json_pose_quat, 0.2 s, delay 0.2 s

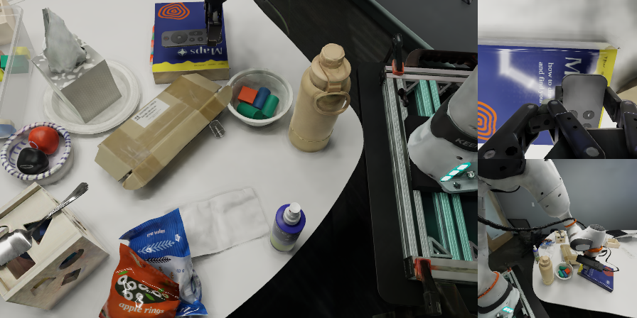R 513 -235 107, 13 2 -99, -20 98 -1, 48. Camera 385 403 727, 4 -46 -89, -99 -10 0
{"arm": {"position": [0.513, -0.235, 0.107], "rotation": [0.065, -0.100, 0.993, 0.003], "gripper": 0.048}}

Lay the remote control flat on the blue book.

{"arm": {"position": [0.538, -0.301, 0.108], "rotation": [0.071, -0.093, 0.993, 0.008], "gripper": 0.008}}
